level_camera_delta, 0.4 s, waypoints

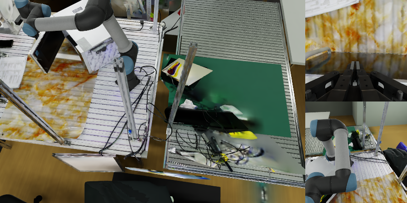R -807 1209 1119, -10 99 -6, 19 8 98, 2. Camera 1472, 0 89 45, 100 0 0

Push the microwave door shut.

R602502466507447496499
